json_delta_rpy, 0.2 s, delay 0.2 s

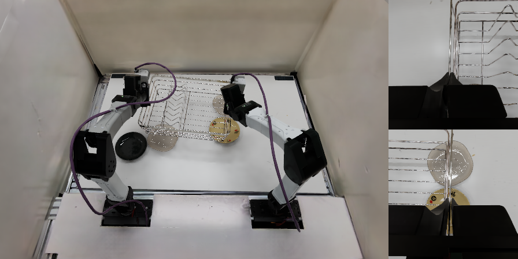R 417 -140 157, 79 -8 -61, -10 -99 0, 3. L 459 256 158, 77 -6 -63, -10 -99 -4, 3. Camera -172 21 943, 51 1 -86, 0 -100 -1

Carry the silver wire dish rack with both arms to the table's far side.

{"right": {"position": {"x": 22.0, "y": 13.8, "z": 0.3}, "rotation": {"roll": -0.1, "pitch": -0.2, "yaw": -0.1}, "grip": 0.00}, "left": {"position": {"x": 24.5, "y": 13.2, "z": -0.5}, "rotation": {"roll": 0.0, "pitch": -0.3, "yaw": -0.1}, "grip": 0.00}}
